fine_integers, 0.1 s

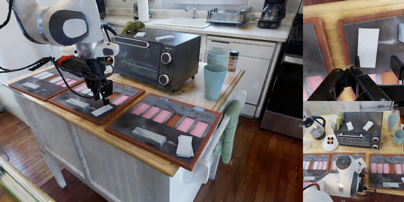R 401 -80 52, 0 -1 -100, 16 99 -1, 54. Camera 1 -567 410, 71 47 -52, 54 -84 -3
40149,-7979,5222,-2558,-31275,213,5397

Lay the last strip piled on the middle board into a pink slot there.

39536,-8361,4551,-2518,-31275,17,5336
